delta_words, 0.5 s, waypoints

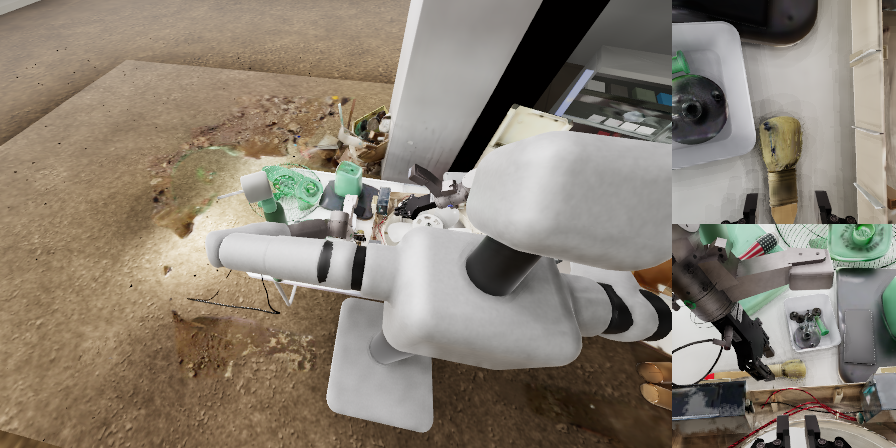R 209 656 481, -68 71 19, 27 0 96, 11. L 87 855 482, 35 89 31, 93 -28 -25, 40. Camera 891, 0 84 55, 100 0 0

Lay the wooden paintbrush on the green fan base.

R right 0 tipaway 0 close 1 L right 2 down 11 away 3 tipnear 1 open 1
